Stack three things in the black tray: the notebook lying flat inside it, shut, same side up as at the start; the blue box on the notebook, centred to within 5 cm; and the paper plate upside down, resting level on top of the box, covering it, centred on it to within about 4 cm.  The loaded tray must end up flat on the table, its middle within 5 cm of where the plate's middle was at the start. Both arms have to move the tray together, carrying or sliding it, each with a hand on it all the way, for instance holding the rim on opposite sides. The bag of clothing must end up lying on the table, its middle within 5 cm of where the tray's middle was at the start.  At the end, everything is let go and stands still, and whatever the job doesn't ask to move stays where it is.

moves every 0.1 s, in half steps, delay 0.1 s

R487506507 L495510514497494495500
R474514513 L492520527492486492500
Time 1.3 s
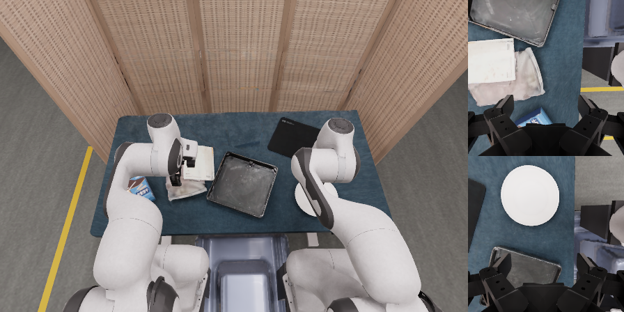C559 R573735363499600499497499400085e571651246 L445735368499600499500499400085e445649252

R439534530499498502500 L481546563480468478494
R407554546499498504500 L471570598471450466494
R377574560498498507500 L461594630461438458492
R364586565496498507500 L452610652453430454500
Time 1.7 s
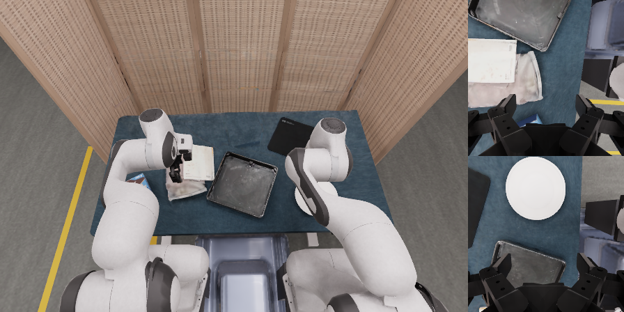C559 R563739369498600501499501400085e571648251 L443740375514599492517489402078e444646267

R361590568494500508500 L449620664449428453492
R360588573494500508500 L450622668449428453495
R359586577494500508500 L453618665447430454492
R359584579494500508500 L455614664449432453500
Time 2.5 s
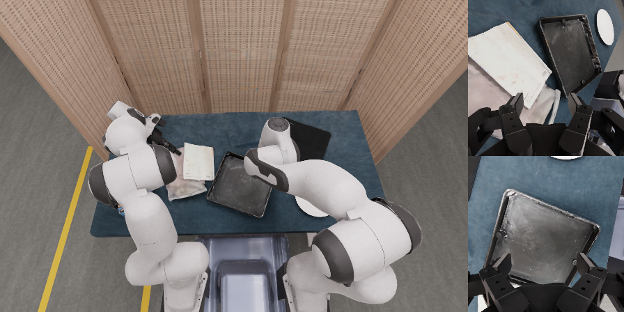C559 R524761388492600502503502400085e565643289 L430770417569571485557434451059e431662334

R353590581494500510500 L452606659454434450493
R354592582494500510500 L453604656456436449500
R356592584496500507500 L461592640462446454493
R356594584495500505500 L467578622467454459500
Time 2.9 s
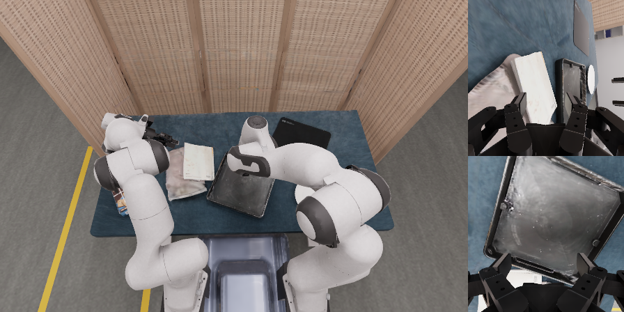C559 R503772398487599500504501400085e559648309 L423784437586550500550414487051e419685351

R357594586495500505500 L476556593476468469500
R355594586497498505500 L483534572482478478500
R355594586498498507500 L491514548490488484500
R357596586498498507500 L496502532493494489500
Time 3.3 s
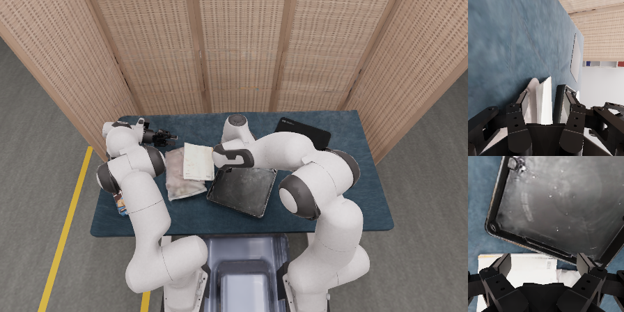C559 R483783408484599499506500400085e551659327 L420792447591541508541409502049e412700356

R376598579 L497496519496496493500
R394598570 L499496513498496492500
R431586553 L501498510498498492500
R460572537 L500500508498498492500
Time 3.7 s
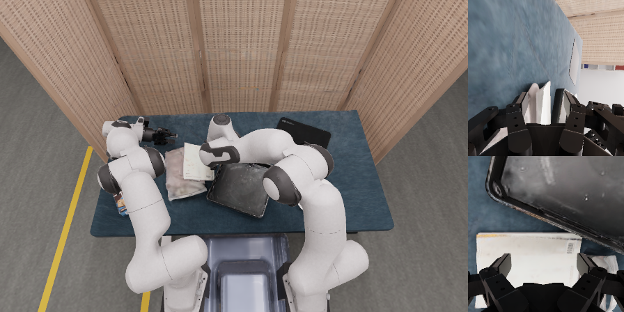C559 R467795416480598498507499400085e543671338 L420792449591540509540408503049e412703356

R482546525 L500504506
R492526518 L499504504
R496514516 L499504502
R497508511
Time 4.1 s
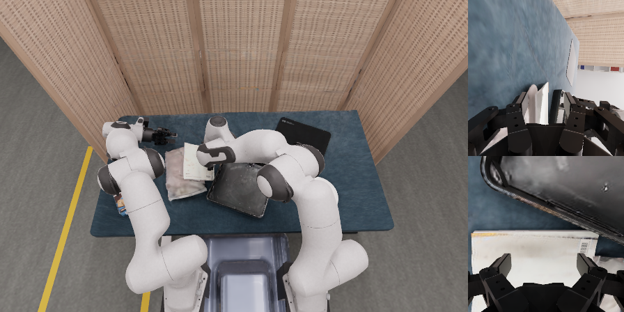C559 R465799418480598498507499400085e541677342 L420792450592538509537407504049e411705356

R498510507
R497512503
R498512500
R500508500
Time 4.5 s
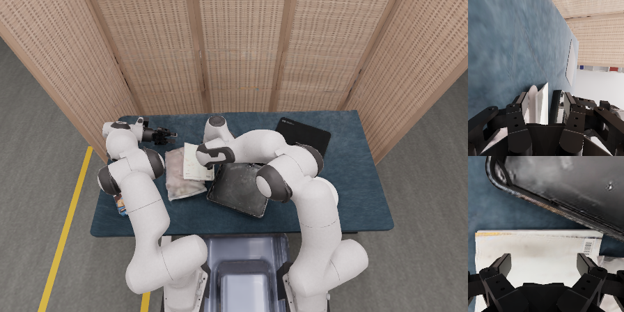C559 R465800419481598499506500400085e540678342 L420792450592537509537407504049e410706356

hold
hold
R502496500
R501496498
